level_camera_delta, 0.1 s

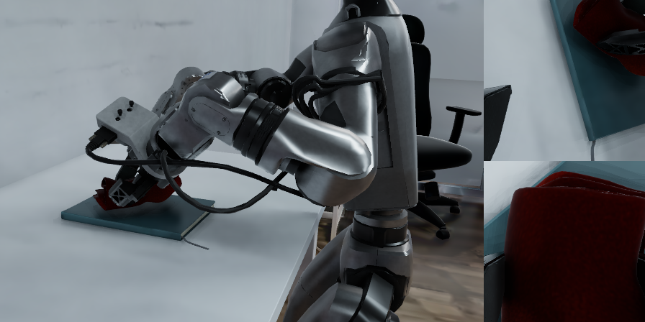R -187 294 786, -47 83 -31, -52 2 86, 62. L -134 218 640, -47 57 67, 53 -42 73, 81. Camera 334, 1 28 96, 100 -3 0

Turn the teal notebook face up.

R500500496500498501459 L500499501499501501501
